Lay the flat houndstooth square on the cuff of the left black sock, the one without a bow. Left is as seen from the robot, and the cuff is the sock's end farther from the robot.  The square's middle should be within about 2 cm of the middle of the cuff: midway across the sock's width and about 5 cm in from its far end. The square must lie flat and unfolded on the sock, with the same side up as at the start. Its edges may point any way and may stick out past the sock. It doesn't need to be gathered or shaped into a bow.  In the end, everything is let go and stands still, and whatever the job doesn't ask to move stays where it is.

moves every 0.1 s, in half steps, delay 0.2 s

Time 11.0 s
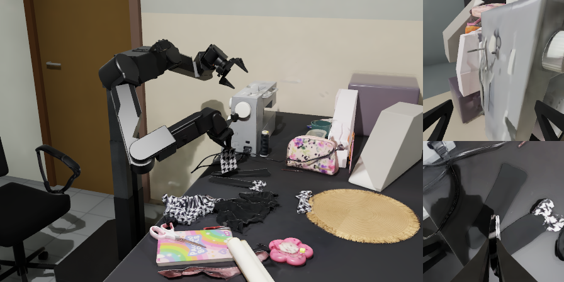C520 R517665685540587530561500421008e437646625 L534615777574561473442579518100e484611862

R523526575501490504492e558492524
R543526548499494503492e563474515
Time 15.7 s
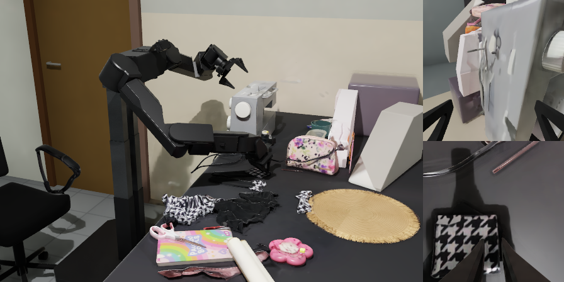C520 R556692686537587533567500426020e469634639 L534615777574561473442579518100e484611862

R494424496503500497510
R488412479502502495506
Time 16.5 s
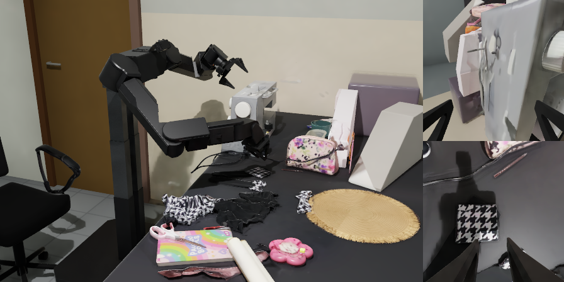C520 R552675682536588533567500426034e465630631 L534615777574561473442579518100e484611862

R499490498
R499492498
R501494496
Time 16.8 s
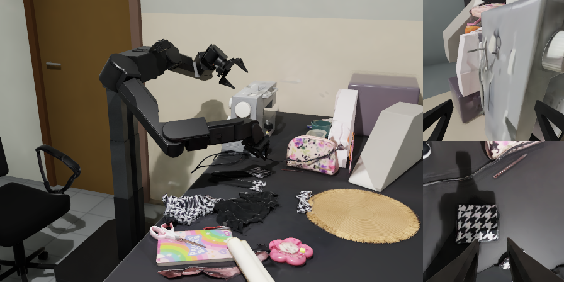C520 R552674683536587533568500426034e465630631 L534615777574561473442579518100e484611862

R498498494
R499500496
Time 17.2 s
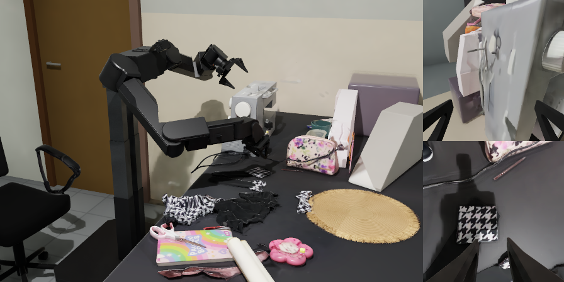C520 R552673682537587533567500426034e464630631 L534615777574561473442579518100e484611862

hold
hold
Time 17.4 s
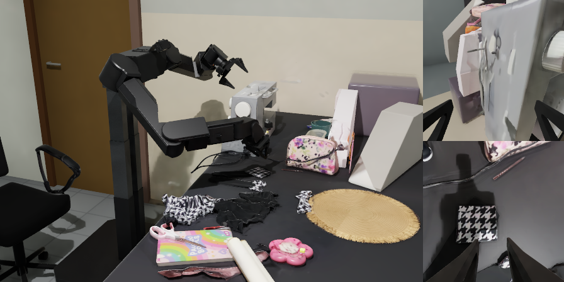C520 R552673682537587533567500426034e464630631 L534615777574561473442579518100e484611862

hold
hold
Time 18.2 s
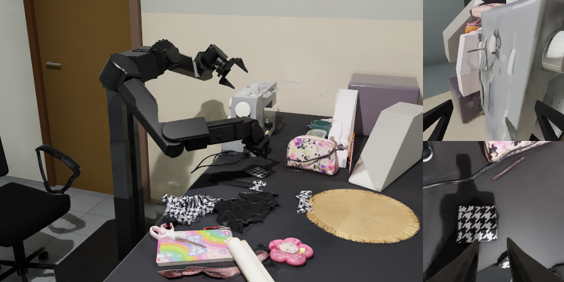C520 R552673682537587533567500426034e464630631 L534615777574561473442579518100e484611862

hold
hold
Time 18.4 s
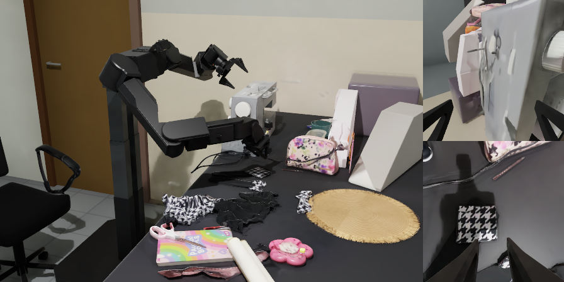C520 R552673682537587533567500426034e464630631 L534615777574561473442579518100e484611862

done
